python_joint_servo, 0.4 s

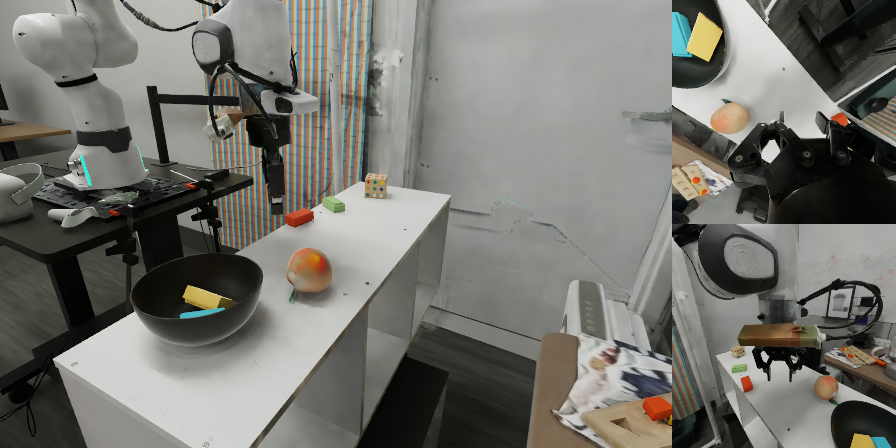R joints 3 23 -4 -125 4 148 -50, 560 -5 100, 0 2 -100, -72 70 1, 59. Camera 1001 -511 339, -48 79 -39, 86 52 1
arm.servo_j([0.053, 0.393, -0.067, -2.180, 0.067, 2.575, -0.868])
arm.gripper.move(0.059)

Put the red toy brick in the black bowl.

arm.servo_j([0.154, 0.363, 0.046, -2.304, -0.039, 2.667, -1.037])
arm.gripper.move(0.064)
